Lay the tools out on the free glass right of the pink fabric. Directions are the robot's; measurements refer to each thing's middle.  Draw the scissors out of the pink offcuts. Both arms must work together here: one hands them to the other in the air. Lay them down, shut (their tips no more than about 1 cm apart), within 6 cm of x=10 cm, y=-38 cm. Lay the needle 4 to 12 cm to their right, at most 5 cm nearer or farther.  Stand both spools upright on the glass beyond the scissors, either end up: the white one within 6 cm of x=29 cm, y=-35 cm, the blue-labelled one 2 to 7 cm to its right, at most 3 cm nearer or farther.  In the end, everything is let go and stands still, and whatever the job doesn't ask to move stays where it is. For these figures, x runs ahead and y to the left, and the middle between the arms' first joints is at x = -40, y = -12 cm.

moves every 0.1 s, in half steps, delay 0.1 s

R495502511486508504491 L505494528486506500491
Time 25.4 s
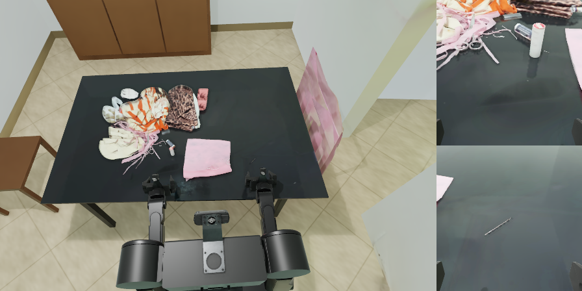C556 R542780401496537593600498506099e558777283 L421779393490536593599502510099e422777274

R493500523475518507491 L512488555472510499491
R480484538477520509486 L509462583476512503485
R471482544479518512492 L512462587478514502491
R478498537475518511487 L513484575470514501485
R482504534471518509491 L510494571468514502491
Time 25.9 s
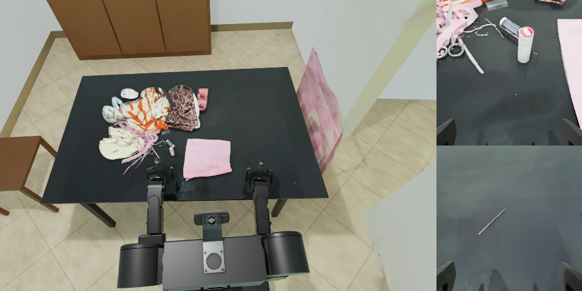C556 R541781405508558581599501490079e550778294 L424776405498558582600501501077e418775292

R478502535471518511486e471490582 L509484578470514501485
R478498537475520511492e479484583 L506486574468512502491
R485500526484510504500 L502492550482508502495
R484504522487506506491 L503496542484506502491
R484508518483510506491 L504506534476508503491
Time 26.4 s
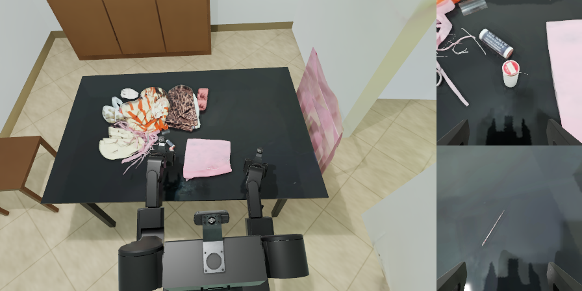C556 R539780412515574565597503474062e544775310 L427772421506574567600500491057e415767316

R482506520483510506495 L505500542478508502495
R484496522489506505500e499486544 L500484538490504501500
R490502519485510506492e503482548 L498498516494502501500
R490506521480510502492 L500510500
R499500528484512502495 L500510498
